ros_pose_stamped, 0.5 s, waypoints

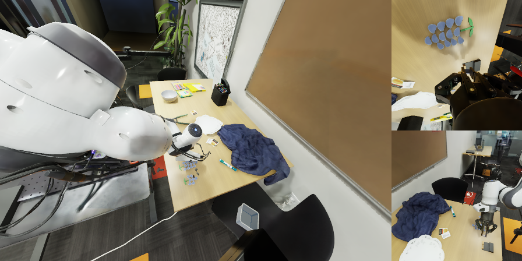R 398 -68 61, -5 36 -93, -96 25 15, 21. Camera 250 -507 754, 33 61 -73, 92 -37 10
pose: {position: {x: 0.3980, y: -0.0680, z: 0.0612}, orientation: {x: -0.591, y: 0.785, z: 0.162, w: 0.089}}
gripper: {position: 0.0209}

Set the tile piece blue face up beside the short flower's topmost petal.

pose: {position: {x: 0.4160, y: -0.1705, z: 0.0645}, orientation: {x: -0.352, y: 0.921, z: 0.100, w: -0.133}}
gripper: {position: 0.0000}
